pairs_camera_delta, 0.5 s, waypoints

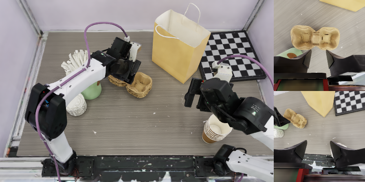R 220 23 795, -9 -37 92, 98 12 15, 87. L -44 -62 966, 31 -1 95, 86 42 -28, 55. Camera 951, -1 -49 -87

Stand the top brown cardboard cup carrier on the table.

L: position x=+7 y=-24 z=+21 rotation rx=-2.9 ry=-1.5 rz=+4.4 grip=-1
